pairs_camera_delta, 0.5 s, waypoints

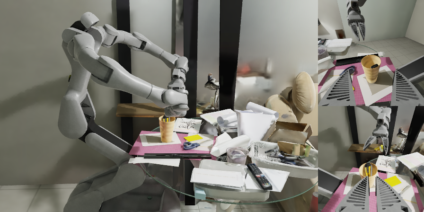R 69 41 1802, -6 20 98, 100 -3 7, 18. L 70 -9 2012, -23 75 -61, -96 -10 25, 119. Camera 865, 0 -94 -34

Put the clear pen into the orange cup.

done
